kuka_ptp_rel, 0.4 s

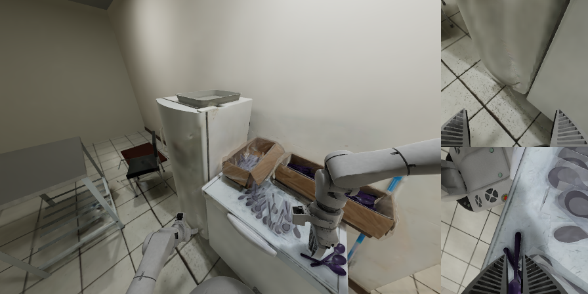R joints 79 -68 -162 -136 55 -64 23, 260 -349 59, -17 -10 -98, 94 -33 -13, 20. L joints 68 -1 0 -103 1 55 0, 445 224 -177, 50 0 -87, 0 -100 0, 119. Base. Camera 58 25 663, 86 -1 -52, 0 -100 1

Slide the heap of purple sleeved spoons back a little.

R: PTP_REL {A1 -7.80, A2 12.52, A3 8.37, A4 9.21, A5 4.20, A6 0.54, A7 10.92}
R: GRIP(21.2)
L: GRIP(119.2)
